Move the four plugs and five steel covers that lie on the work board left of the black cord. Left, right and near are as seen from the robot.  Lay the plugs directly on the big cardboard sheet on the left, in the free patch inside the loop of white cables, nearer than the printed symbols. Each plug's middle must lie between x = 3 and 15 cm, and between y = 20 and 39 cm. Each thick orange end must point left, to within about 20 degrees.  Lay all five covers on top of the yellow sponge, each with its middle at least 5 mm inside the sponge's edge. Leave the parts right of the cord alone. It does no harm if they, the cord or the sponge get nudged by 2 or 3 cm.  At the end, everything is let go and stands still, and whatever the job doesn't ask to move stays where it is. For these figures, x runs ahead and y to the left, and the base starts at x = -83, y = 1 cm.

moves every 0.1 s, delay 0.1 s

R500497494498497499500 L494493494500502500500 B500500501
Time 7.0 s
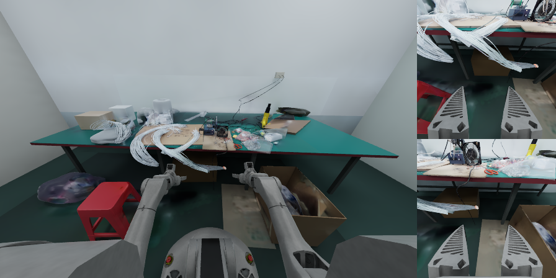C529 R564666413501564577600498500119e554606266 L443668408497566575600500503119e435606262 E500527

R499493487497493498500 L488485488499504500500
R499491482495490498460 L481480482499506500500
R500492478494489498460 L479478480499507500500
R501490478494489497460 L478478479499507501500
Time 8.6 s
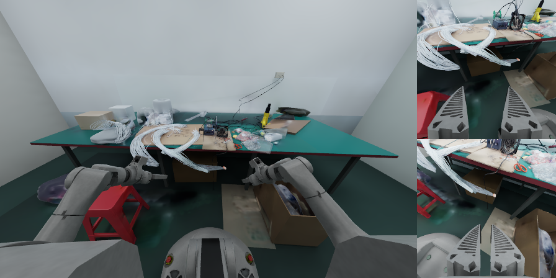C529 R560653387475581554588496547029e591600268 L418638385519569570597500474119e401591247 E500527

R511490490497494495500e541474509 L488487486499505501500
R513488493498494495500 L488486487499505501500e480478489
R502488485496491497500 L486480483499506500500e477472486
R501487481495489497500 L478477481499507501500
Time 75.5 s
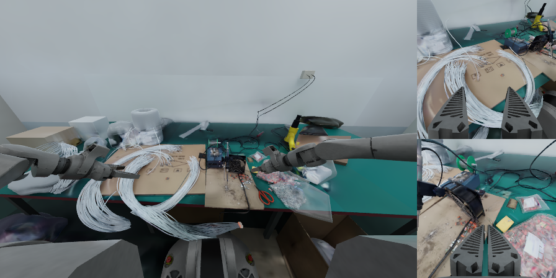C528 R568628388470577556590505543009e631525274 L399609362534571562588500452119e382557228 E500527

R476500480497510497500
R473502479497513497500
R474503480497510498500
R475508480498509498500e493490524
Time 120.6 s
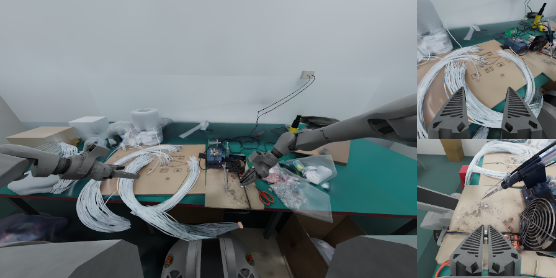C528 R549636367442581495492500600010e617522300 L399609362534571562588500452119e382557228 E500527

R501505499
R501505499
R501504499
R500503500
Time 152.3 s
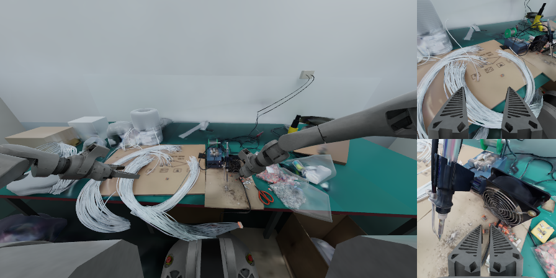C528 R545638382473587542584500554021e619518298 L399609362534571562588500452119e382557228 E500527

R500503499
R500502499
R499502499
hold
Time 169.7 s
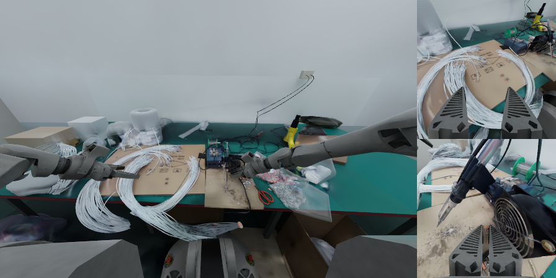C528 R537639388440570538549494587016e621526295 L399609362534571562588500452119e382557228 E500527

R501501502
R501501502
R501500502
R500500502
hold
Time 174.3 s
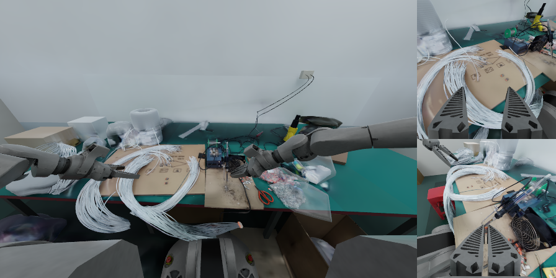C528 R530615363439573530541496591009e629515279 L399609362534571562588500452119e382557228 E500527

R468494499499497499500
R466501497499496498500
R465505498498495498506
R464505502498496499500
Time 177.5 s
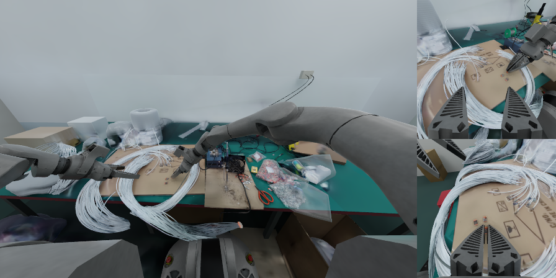C528 R445635378436577504514507599008e558534325 L399609362534571562588500452119e382557228 E500527

R500504501501500500514
R500503501501500500514
R500503501501500500510
R500503501
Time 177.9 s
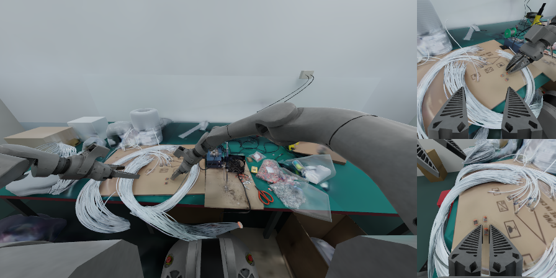C528 R444635378436577504514506599020e558535325 L399609362534571562588500452119e382557228 E500527

R500503501
hold
hold
R500498501
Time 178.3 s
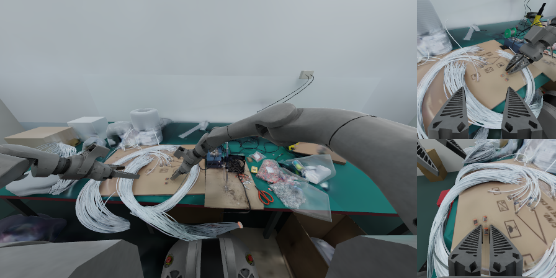C528 R445636378436577505514506599021e559535325 L399609362534571562588500452119e382557228 E500527

R500495501
R500490501
R500485501
R500480501
R499476501
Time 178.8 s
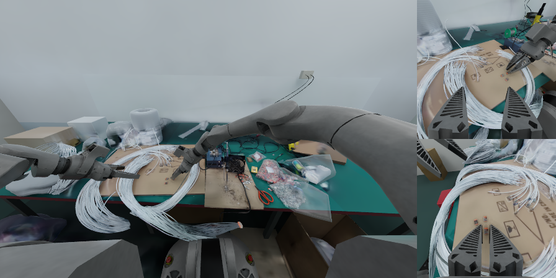C528 R445632378437577504514506599021e559532325 L399609362534571562588500452119e382557228 E500527

R499483502
R499491502
R499496500
R498497500
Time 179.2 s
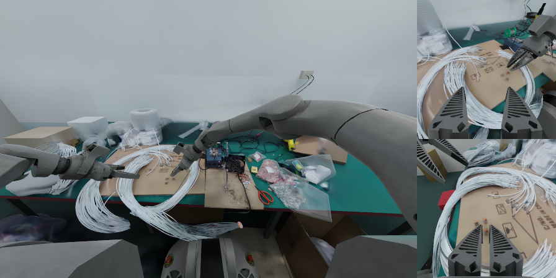C528 R445629378437577505514505599021e560529326 L399609362534571562588500452119e382557228 E500527

R498497500
R499497500e497495500
R499498500e498495500
hold
hold
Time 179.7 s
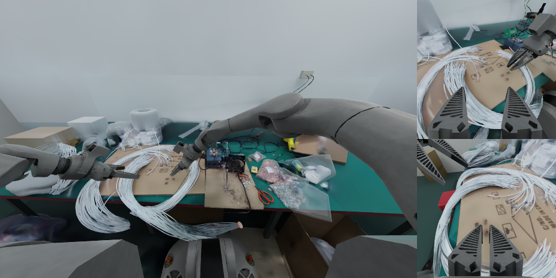C528 R445628378436577505514506599021e560528326 L399609362534571562588500452119e382557228 E500527

hold
hold
hold
hold
hold
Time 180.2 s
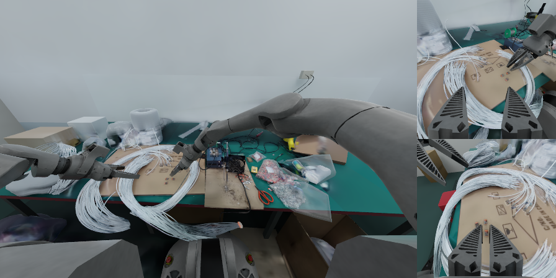C528 R445628378436577505514506599021e560528326 L399609362534571562588500452119e382557228 E500527

hold
R505490499
R509481498500501499500
R521480496500504498500
R530483494501505498500
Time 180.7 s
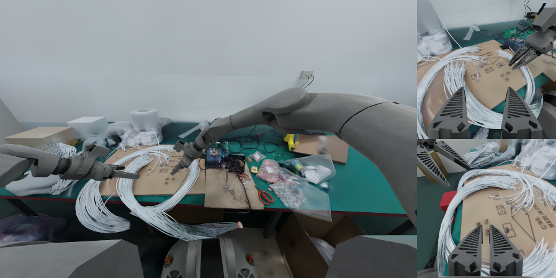C528 R448623377437578506516506599021e565523326 L399609362534571562588500452119e382557228 E500527

R535484492501505499500
R525490496500504499500
R526493497500504499500
R532495494501505498500
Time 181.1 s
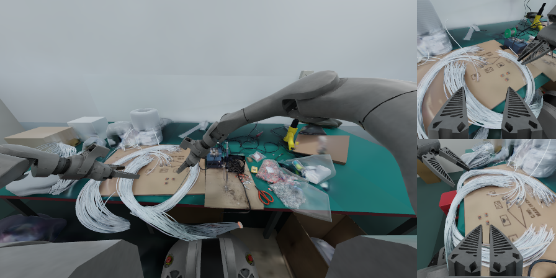C528 R459619374438578509521505598021e576515324 L399609362534571562588500452119e382557228 E500527

R538494492501506498500
R525495495500504499500
R526496495500504499500
R532497492501505498500
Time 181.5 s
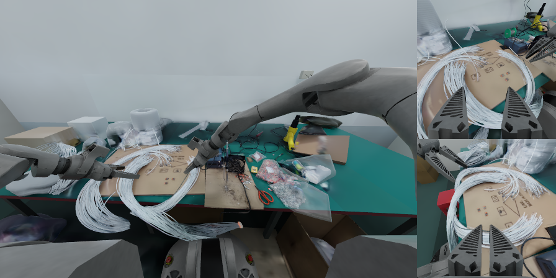C528 R470617372440579513527504596021e586510321 L399609362534571562588500452119e382557228 E500527

R538496491501506498500
R525495495500504499500
R525496495500504500500
R532497493501505499500
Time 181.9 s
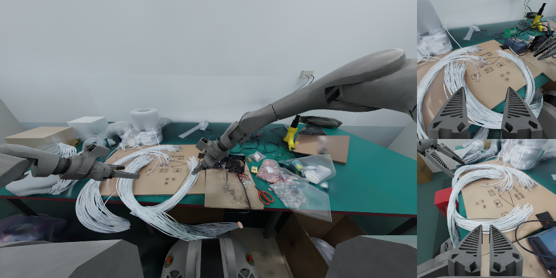C528 R482616369443580517533504594021e595507317 L399609362534571562588500452119e382557228 E500527

R537496492501505499500e528488480
R524495497501503499500
R523493498502504500500
R530495495502505499500
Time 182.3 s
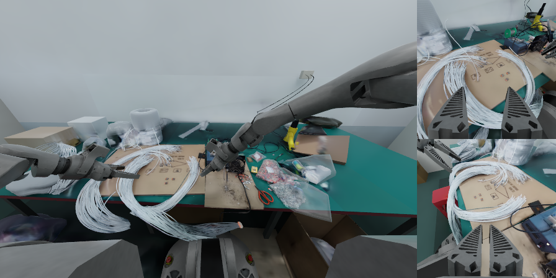C528 R493616366445581521539503592021e604504310 L399609362534571562588500452119e382557228 E500527

R537495494502505499500
R524495497502503499500
R525496497502504499500
R532497495502505499500
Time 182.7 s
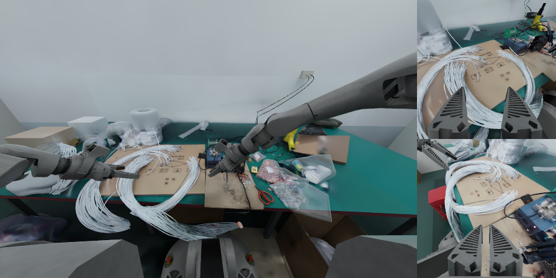C528 R505614364447581525545501589021e612503303 L399609362534571562588500452119e382557228 E500527

R537496495502506499500
R524495499501504500500
R525496500501504500500
R533499499502505499500
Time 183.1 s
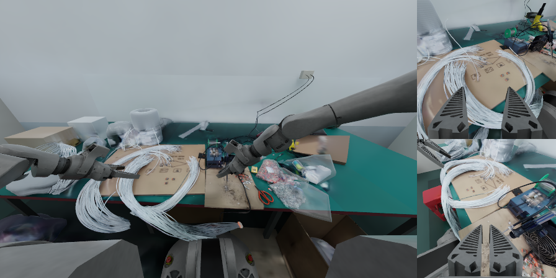C528 R517614363449581530551501586021e620504293 L399609362534571562588500452119e382557228 E500527

R537497498502506499500
R523495501502505500500
R521500510502505500500
R527508516502506499500
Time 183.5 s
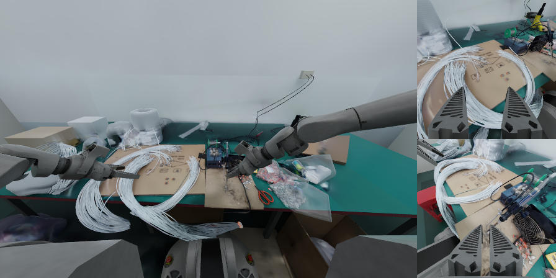C528 R528614363452581534557499582021e626507285 L399609362534571562588500452119e382557228 E500527

R533511519502507499500e509519486
R521506513502505500500e507517489
R516512515500505500500
R517517523501505500500
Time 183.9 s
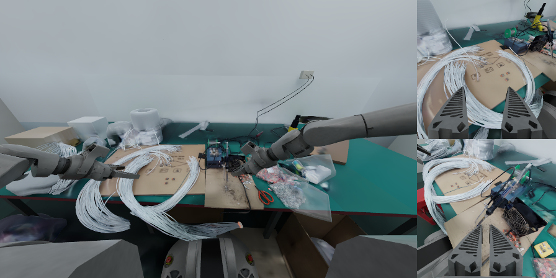C528 R537617370455580540563498577021e628511282 L399609362534571562588500452119e382557228 E500527

R519521528501506500500
R512516517501504499500
R509518516500503499500
R508521520500503500500
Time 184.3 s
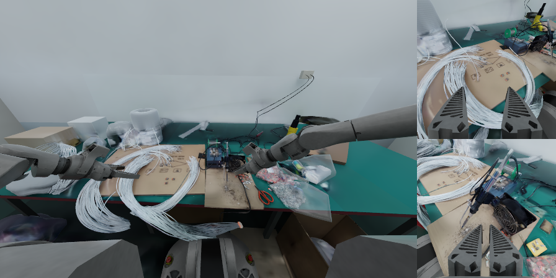C528 R542623379457579544568496573021e626514286 L399609362534571562588500452119e382557228 E500527

R509523520500504500500e494513514
R506521514500503500500
R504515506
R503513504
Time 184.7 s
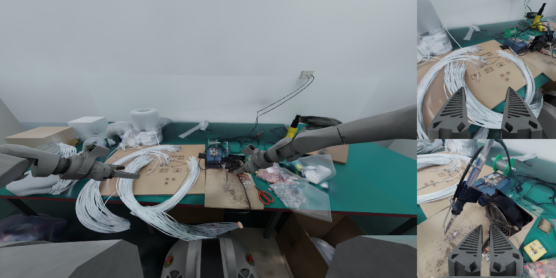C528 R544630386459579545571496570021e624517290 L399609362534571562588500452119e382557228 E500527

R502512505500501500500
R501514504
R500512503
R501509502
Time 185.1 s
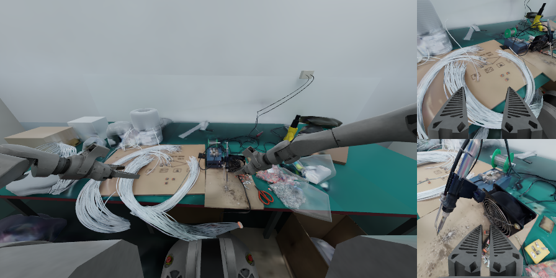C528 R545634388459579546572496570021e623519292 L399609362534571562588500452119e382557228 E500527

R500508502
R499506501500501500500
R499506500
R500506500
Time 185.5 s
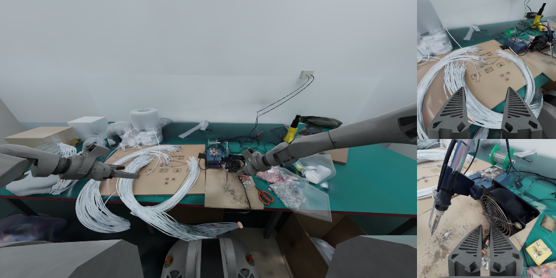C528 R545636389460579546572496569021e623520293 L399609362534571562588500452119e382557228 E500527

R499505500
R500504501
R500503501
R500502500
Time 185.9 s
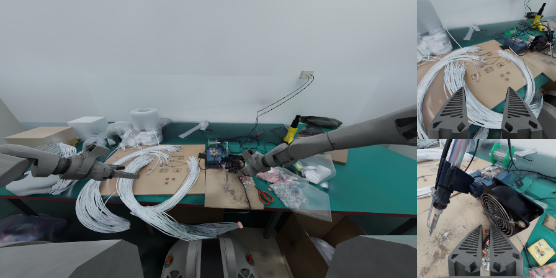C528 R545637388460579546572497569021e622520294 L399609362534571562588500452119e382557228 E500527

R500501501
R500501501
hold
hold
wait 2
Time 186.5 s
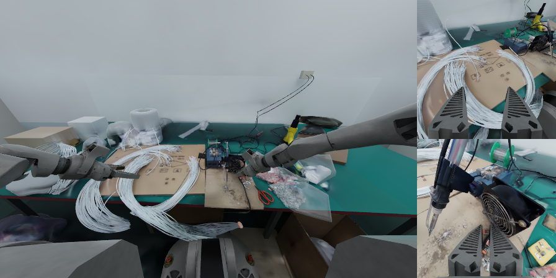C528 R545637389460579546572496569021e622521294 L399609362534571562588500452119e382557228 E500527

R501501501
R501502501
R501503501
R500503500
R500503499
R500503500
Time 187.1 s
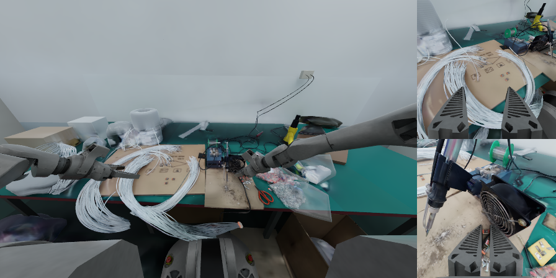C528 R545638389460579546573496569021e622521294 L399609362534571562588500452119e382557228 E500527

R500502500
hold
R499501500
R500501500
R500501500
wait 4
R500501500
R500501500500500500495
R500501499500500500495
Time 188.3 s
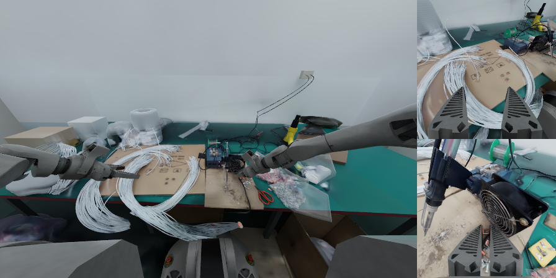C528 R545639389460579547572496569020e622522294 L399609362534571562588500452119e382557228 E500527

R500501499500500500495
R500501500500500500495
R500501500500500500495
R501501500500500500495
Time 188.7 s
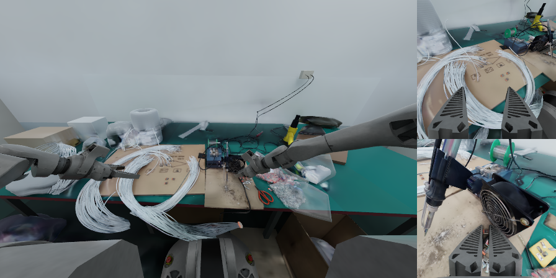C528 R545639389460579547572496569016e622522294 L399609362534571562588500452119e382557228 E500527

R500499500500500500508
R500497500
R499494500
R499492500
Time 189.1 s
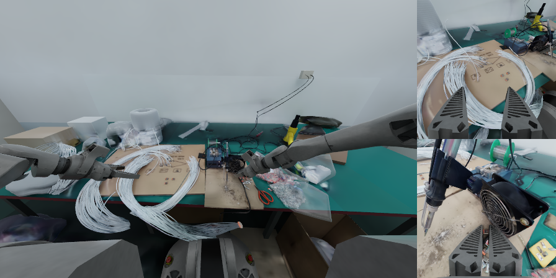C528 R545639389460579546572496569016e622521294 L399609362534571562588500452119e382557228 E500527

R499489500
R500487499
R500490499
R500496499
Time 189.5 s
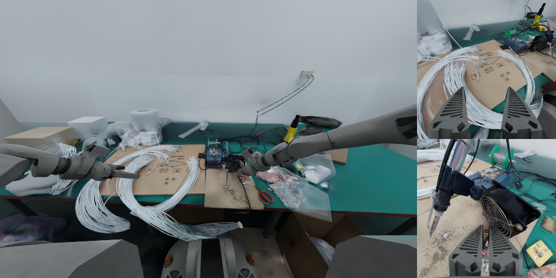C528 R545635390460579547572496569016e623520293 L399609362534571562588500452119e382557228 E500527

hold
hold
hold
hold
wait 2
